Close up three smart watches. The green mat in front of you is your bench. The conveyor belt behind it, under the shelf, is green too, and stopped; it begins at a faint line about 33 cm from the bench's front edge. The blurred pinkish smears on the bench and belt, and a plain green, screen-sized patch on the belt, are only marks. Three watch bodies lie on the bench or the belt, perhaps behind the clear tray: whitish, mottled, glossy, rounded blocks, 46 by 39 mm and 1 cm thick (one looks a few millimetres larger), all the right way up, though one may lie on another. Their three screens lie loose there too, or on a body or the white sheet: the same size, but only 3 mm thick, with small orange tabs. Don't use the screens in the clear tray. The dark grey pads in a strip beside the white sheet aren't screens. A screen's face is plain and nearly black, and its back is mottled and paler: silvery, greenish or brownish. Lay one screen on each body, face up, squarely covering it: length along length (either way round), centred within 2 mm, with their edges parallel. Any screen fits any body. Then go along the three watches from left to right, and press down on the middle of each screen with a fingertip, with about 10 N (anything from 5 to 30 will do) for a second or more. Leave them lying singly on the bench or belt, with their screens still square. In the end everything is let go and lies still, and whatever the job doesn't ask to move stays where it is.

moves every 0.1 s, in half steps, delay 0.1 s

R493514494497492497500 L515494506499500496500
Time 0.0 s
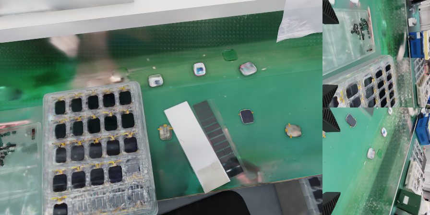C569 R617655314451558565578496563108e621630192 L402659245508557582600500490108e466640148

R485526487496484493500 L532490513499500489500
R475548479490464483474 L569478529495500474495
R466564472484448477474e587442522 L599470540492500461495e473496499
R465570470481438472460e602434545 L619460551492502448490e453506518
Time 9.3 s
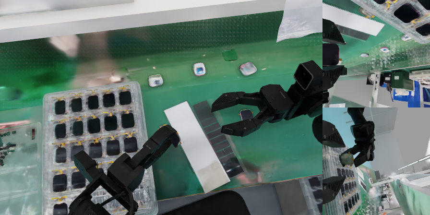C569 R537655300404507474476522595059e627639234 L507657291558548566532412536044e451647168

R616596547532504453505 L527504539484512574500
R615596549531504455505 L530502550482516574500
R612592546528504460500 L522502564484518564500
R609588543525504463500e531468515 L514506568486518556500
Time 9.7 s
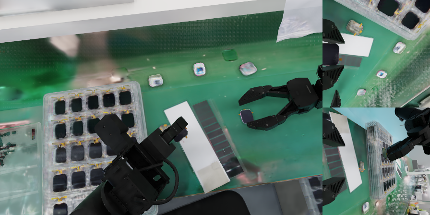C569 R560673310411542482483506598064e636632236 L510661299529580552574447541044e447648199

R581566531515502475500e525474515 L497520586485520554500e351348739
R555544517506502485500 L467540603482522564500e392314732
R525524507502500494500 L440550633485522562500e460336690
R510510503 L420550652488520557500e509364648
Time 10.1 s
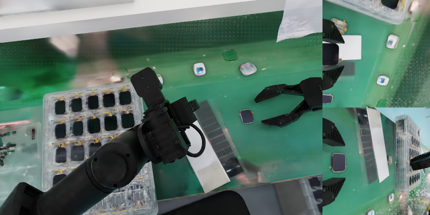C569 R572683314416553487485500599064e639628238 L510667315509592538592478532044e436630234

L419542642493512540500
Re512488503 L433540616494510523500
Re512486503 L444532582496506513500
R503504497 L458518555498502508500
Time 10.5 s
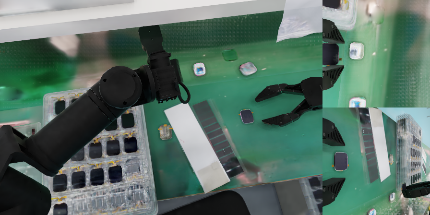C569 R572683315417554487484500599064e640628239 L496675339493594534597498525044e440613252

L483510524
L493500509e500484508
Le497488503
L499496502
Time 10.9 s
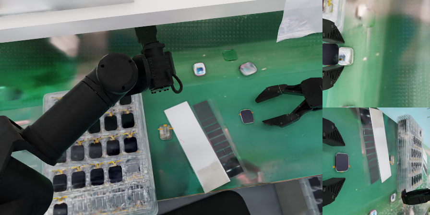C569 R572683314417554487484500599064e640627239 L495677342492594534597500524044e441610255

hold
hold
hold
R492504500 L498506516
R484510498 L496514530
